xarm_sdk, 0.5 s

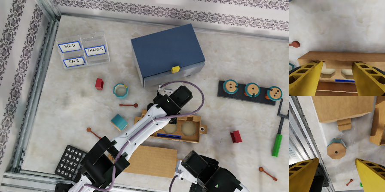R 134 -123 83, 0 -1 -100, 98 -18 0, 81. L 343 37 37, 9 4 -100, 2 -100 -3, 61. Camera 188 83 946, 24 3 -97, 13 -99 0
right.set_servo_cartesian([133.9, -123.4, 83.2, 179.9, 0.5, 79.6])
right.set_gripper_position(741)
left.set_servo_cartesian([343.3, 36.6, 37.4, -178.1, -5.3, 0.8])
left.set_gripper_position(561)

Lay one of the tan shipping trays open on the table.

right.set_gripper_position(745)
left.set_servo_cartesian([351.7, 40.4, 84.0, -183.4, -11.1, -4.1])
left.set_gripper_position(742)
